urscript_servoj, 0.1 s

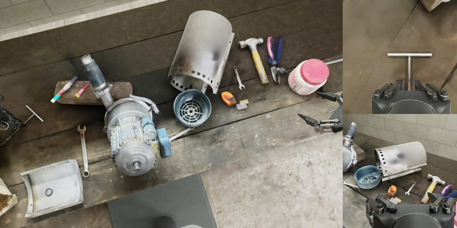R joints 55 -41 -65 96 37 -26 -79, 304 -564 262, 71 40 -59, 51 -86 4, 89. L joints 135 68 -33 -55 -93 12 46, 588 390 11, 5 -6 -100, -84 -54 -1, 21. Camera 186 -95 1073, 25 -7 -97, -29 -96 0
servoj([0.9623, -0.7157, -1.1370, 1.6724, 0.6394, -0.4466, -1.3794]) # right
rq_move(0) # right
servoj([2.3591, 1.1899, -0.5728, -0.9530, -1.6155, 0.2090, 0.8018]) # left
rq_move(194) # left

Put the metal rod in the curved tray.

servoj([2.3648, 1.1888, -0.5746, -0.9455, -1.6170, 0.2055, 0.8090]) # left
rq_move(196) # left
